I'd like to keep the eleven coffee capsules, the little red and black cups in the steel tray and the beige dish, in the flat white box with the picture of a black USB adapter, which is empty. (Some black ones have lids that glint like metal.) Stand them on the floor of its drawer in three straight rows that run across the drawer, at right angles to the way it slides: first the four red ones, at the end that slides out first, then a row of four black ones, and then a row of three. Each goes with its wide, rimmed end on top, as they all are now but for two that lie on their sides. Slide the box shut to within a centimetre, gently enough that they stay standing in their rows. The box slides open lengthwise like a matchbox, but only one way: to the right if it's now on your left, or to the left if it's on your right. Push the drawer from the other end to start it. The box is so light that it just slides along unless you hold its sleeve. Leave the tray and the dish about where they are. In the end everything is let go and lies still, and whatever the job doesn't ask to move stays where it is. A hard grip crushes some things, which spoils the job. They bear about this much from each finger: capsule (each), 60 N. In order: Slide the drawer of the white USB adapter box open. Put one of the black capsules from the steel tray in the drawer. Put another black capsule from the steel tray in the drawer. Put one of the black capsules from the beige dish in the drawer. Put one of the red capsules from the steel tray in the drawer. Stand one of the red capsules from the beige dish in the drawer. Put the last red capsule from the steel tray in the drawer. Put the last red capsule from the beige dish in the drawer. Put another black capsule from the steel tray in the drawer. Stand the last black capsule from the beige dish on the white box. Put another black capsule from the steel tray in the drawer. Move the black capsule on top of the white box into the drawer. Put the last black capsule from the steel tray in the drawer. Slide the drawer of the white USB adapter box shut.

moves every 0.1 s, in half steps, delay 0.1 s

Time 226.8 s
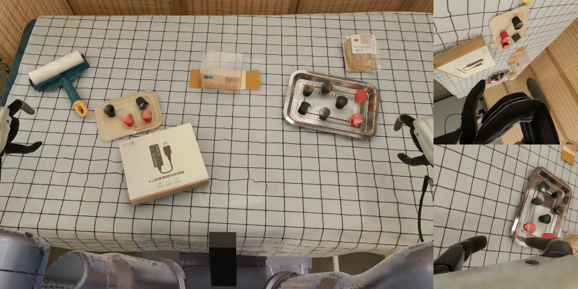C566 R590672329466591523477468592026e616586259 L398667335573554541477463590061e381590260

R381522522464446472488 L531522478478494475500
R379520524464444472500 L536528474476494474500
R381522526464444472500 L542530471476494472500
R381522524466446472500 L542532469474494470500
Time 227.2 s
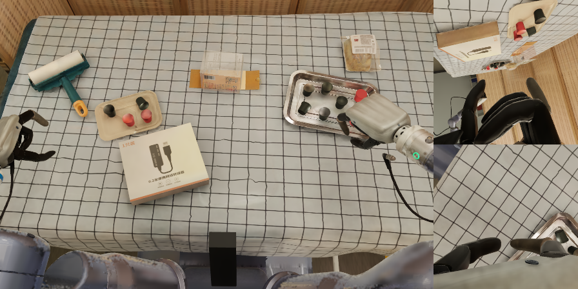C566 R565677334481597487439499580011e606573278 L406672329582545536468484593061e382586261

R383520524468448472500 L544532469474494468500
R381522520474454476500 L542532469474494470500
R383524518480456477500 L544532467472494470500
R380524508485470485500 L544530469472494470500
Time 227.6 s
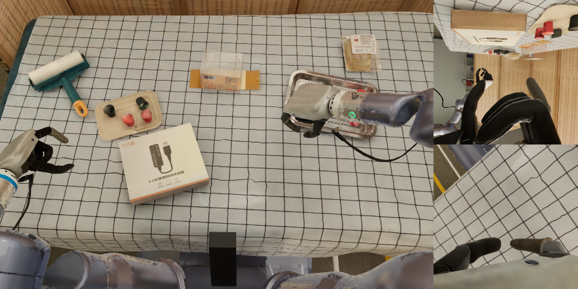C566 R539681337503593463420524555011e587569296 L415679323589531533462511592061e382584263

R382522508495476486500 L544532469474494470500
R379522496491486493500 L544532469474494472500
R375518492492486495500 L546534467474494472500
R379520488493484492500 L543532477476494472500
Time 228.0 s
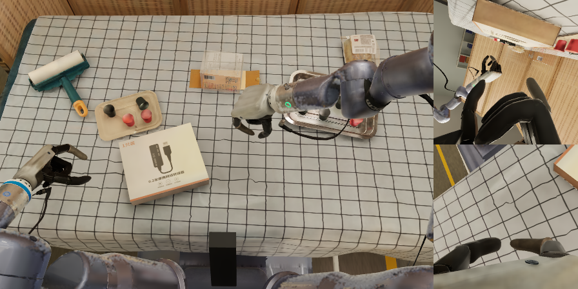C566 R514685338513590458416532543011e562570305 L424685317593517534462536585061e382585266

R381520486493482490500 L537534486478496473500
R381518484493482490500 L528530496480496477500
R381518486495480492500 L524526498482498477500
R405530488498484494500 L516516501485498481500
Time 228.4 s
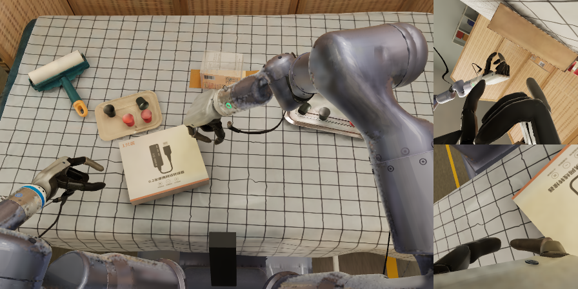C566 R492688335520587455414538535011e538574306 L429690315593506536466553578061e383587268

R433544490500488494500 L510512499485500485500
R468546494500494496500 L506504502493500492500
R488540495
R500524498
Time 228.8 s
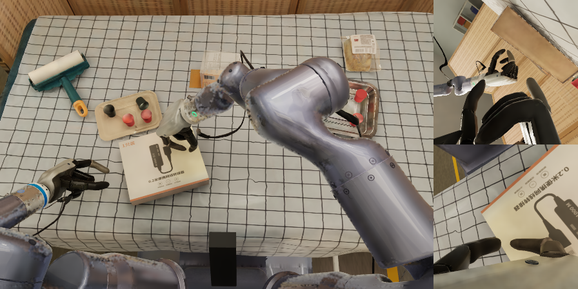C566 R479695334525586455413540529011e524583302 L431692315593500537470561573061e383588270

R500508500
hold
hold
hold
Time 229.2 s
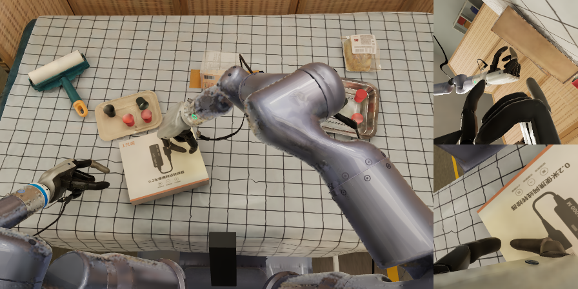C566 R479697334525586455413541529011e524586302 L431692315593500537471561573061e383588270

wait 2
R500508500 L502512502
R500518498 L504522502
R502518498 L506528502
R502514500 L508530501
R500506502500502500540 L512530503
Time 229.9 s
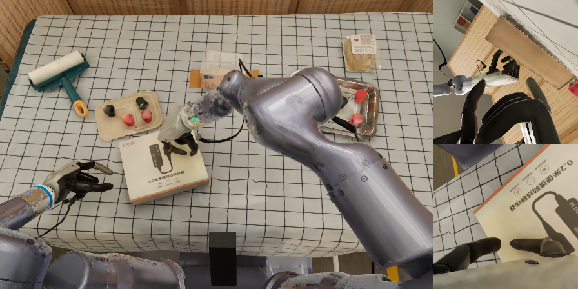C566 R479700333526586455413541528011e523588302 L432697315593500537471561573061e383592270

R500504500500502500540 L514528505
R500500502500500500535 L521518509
R500500500500500500521 L527510510
R500502500500500500515 L531502512
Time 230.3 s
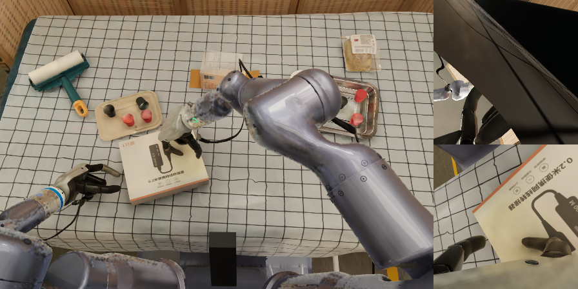C566 R479700334526586455413541529047e524589302 L436702316593501537471561573061e384598272

R500502500500500500511 L533500512
R500502500500500500511 L531502512
R502502498500500500511 L533506512
R502502498500500500511 L531508510
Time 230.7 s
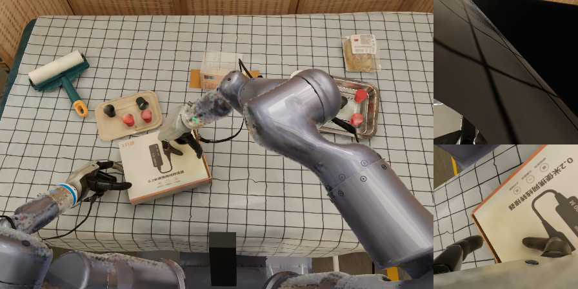C566 R479700334526586456413541528049e524589302 L442703319593501537470561573061e386601275

R500502498500502500511 L527508508
R500502498500502500510 L516504503
R500502500500500500510 L508500499
R500502500500500500510 L506500500
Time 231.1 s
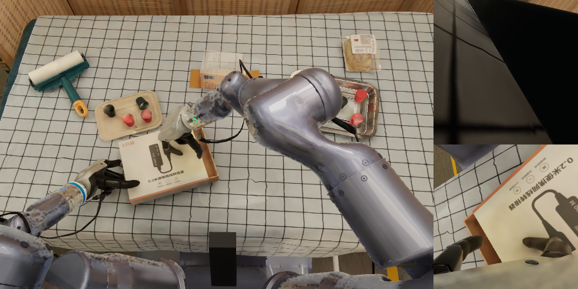C566 R479700334526586456413541529050e524588303 L445704320593501538470561573061e387603277

R500502498500500500510 L506500500
R502502498500500500510 L506498500
R500502498500500500510 L504498500
R500502498498502500510 L504498500
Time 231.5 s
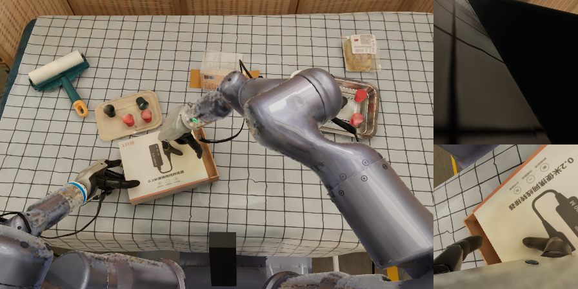C566 R479700334526586456413541528050e524588303 L445704320593500538470561573061e387603277

R500502498498502500510 L504498500
R500502498500500500510 L504498500
R500502498500500500510
R502502498500500500510
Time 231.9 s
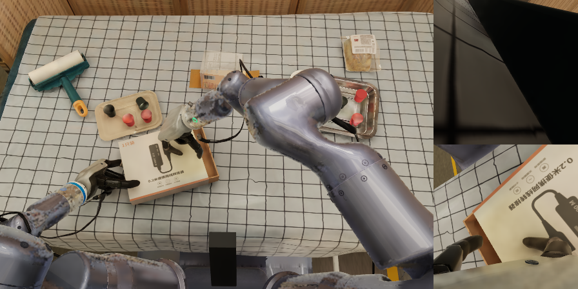C566 R479700334525586455413541529050e524588303 L445704320593501538470561573061e387603277

R502502498500500500510
R500502498500500500510
R500502498500500500510
R500502498498500500510
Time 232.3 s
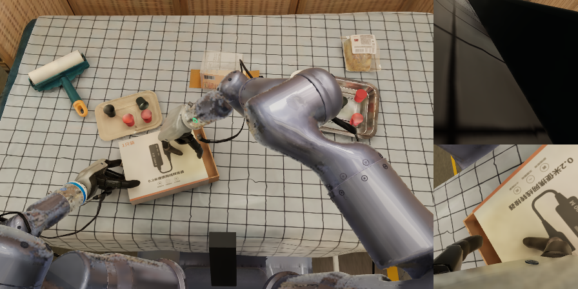C566 R479700334526586456413540528050e524588303 L445704320593500538470561573061e387603276

R500502498498502500460 L486500495
R500504498500500500460 L469500490
R500504498500500500478 L441490486499506508500
L425478485499510516500
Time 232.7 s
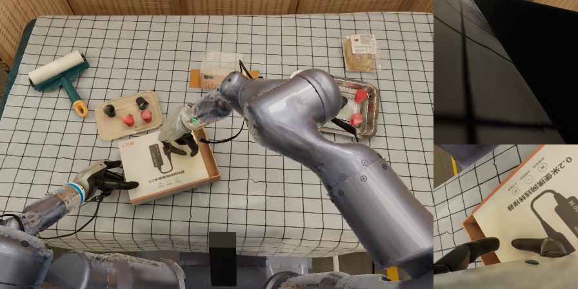C566 R479701333526586455413541528014e525588303 L444702318594499535473562574061e387600276

R500490502507500508500 L447458493504526534460
R502480500515498515500 L478446497505542548460
R510476499513506521500 L507458522506548554478
R514476501507508518500 L501486522504524534492
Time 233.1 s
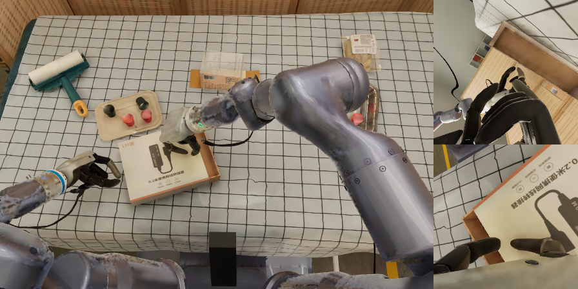C566 R480699334522591465409532527012e535587306 L439694316597524508480553583018e388585281

R522480493503508520500 L514494523504524534500
R518476503507502518500 L499504510502520530500
R551484511509508521540 L518504523504526532500
R577494515524500524540e654584438 L509522515503542552500
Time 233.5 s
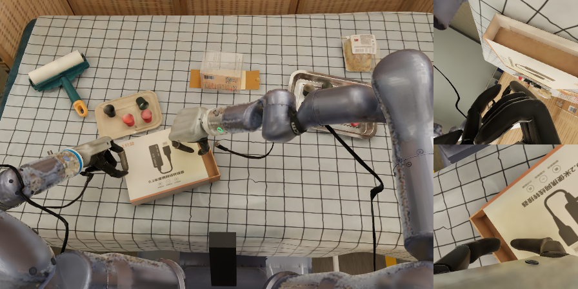C566 R486694334507596473406516530025e568600307 L443693319585550486488545588012e401579298

R579512509520502523540 L522518523505540544500
R553508507517500521526 L509522517504528536500
R526514504509500511513 L497526510503512520500
R514526503502500502505 L495528510502500506500
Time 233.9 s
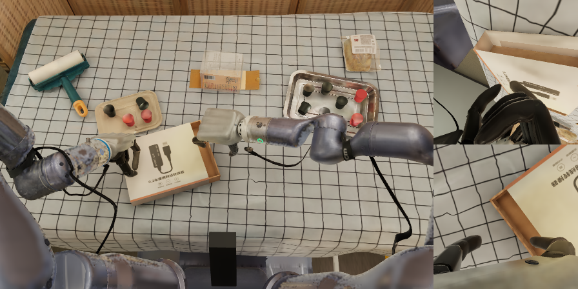C566 R498697335495598483405501532062e586610298 L448697321566568469500542591012e416579310

R500528500 L484520507502496504540
R500528498 L486508505500496502540
R498524498 L484502507500496502534
R500522500 L484502507502496504523
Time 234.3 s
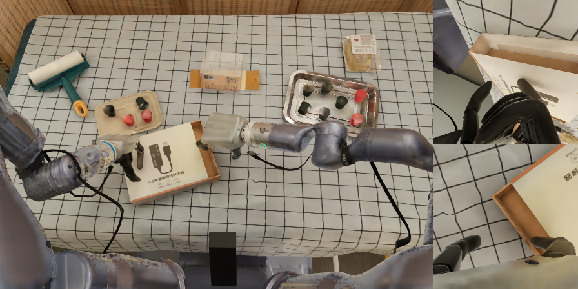C566 R499702336495598483405500532063e585613297 L449699321566568468501542591038e418582311

R514512505 L486502507502496504518
R529504510 L486502507502496504515
R549498519 L484502507502496502515
R562500522 L484502507500496502515
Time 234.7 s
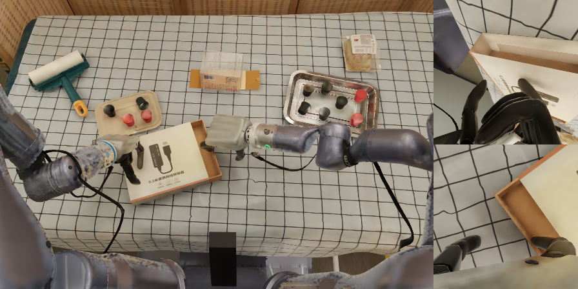C566 R503704336494598483405500532063e585612298 L449699321565569469500541591045e418582311

R570500523 L484504507500496504514
R570500523 L484504507500496504514
R570502523 L484504507502496504514
R568502522 L484504507502496502514
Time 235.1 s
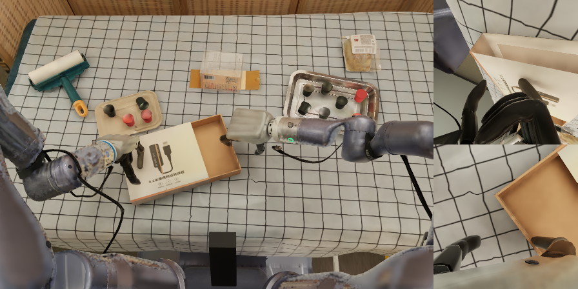C566 R515704340494598483405499532063e587607298 L449699321565569468500541591045e418582311

R557500520 L484502507500496502514
R549500517 L484502507500496504513
R537502512 L484504507502496504513
R531502510 L484504507502496504514
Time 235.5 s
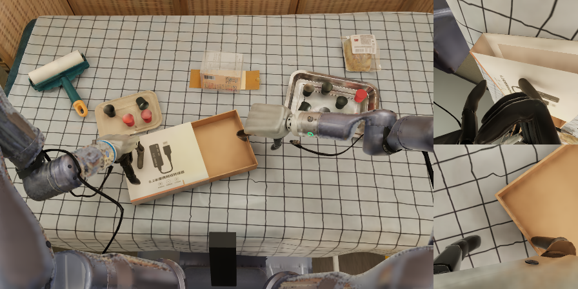C566 R525704343494598483405500532064e588606298 L449699321565569468500541591046e418582311

R512494505 L484504507500496502514
R496488500 L484504507500496502513
R498450504 L484504507500494504460
R503414508 L484504507502494504460
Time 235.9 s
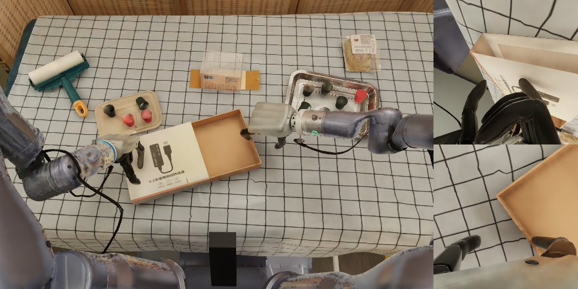C566 R527702343495598483405500532064e590603298 L449699321566569468501541591040e417582311

R526432536502522500476 L484502505502496504480
R542468553500542500476 L486502505
R550498553498564500491 L488486507
R519510543500562500500 L492470505
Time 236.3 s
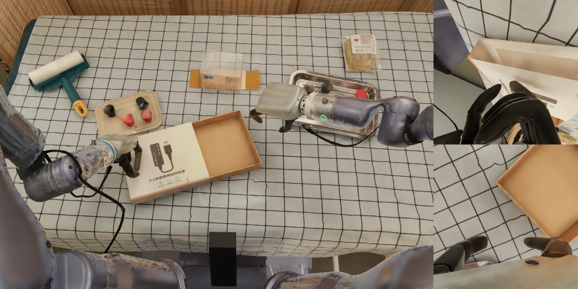C566 R532691351492599487413500550045e595599293 L447699322565570470499541591012e418582311

R521506517492552505500 L498478502
R511496513493552509500 L494476536506504498537
R527498520498544502500 L494480534504504498537
R530504522500558500500 L490472555510504497518
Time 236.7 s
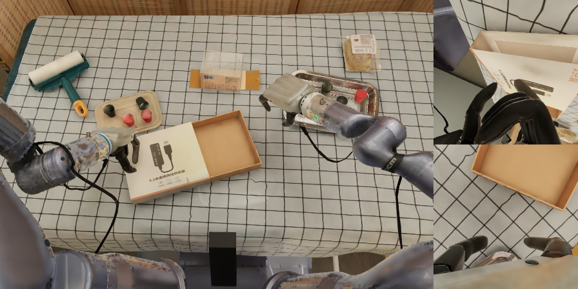C566 R535692356486598489438500578045e597629271 L446694325565570470500539592030e416577310

R526504522502564498500 L491486583520512493506
R515504513500562498500 L484496621533520490500
R510502505500534498500e435532488 L483506609535524488500
R504500502502510496500 L487508599535526488500
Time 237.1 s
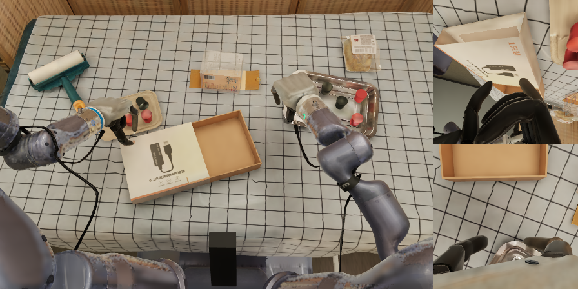C566 R539693359482598494473500596045e576648261 L444692345567570476512522597039e409578306

L490508567529522490500
L495506540526520492500
L499504516516512495500
L502502504506504500500
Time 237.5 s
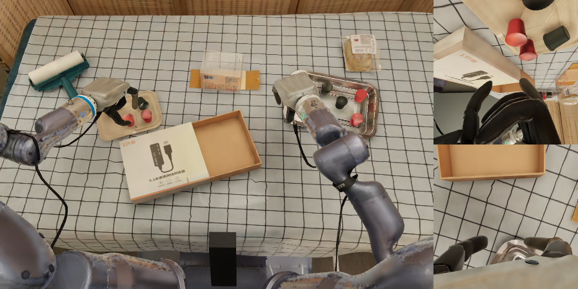C566 R539693360483598495474501597045e575649261 L442693358568570480527502596039e401589301

L504500500
hold
L504498502
L504498502
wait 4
R511500513500500500500 L513500513
